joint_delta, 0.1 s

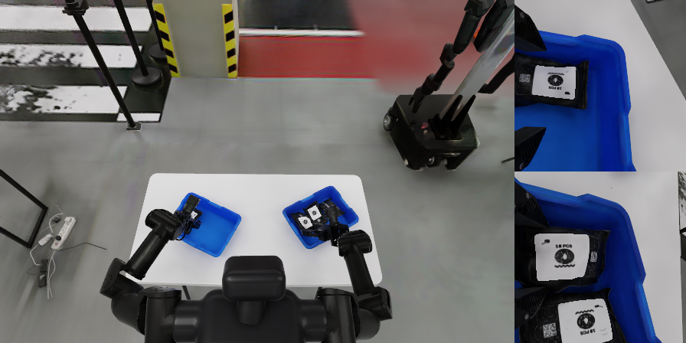R joints -12 -35 10 -83 -26 44 37, 495 -266 40, 47 52 -71, 47 -83 -30, 66. L joints -28 44 -30 -103 47 72 14, 517 310 97, 53 4 -85, -38 -89 -27, 85. Camera -120 -17 1431, 57 0 -82, 1 -100 0

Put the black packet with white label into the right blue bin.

R496504505515505485504461 L503504499508496491494499
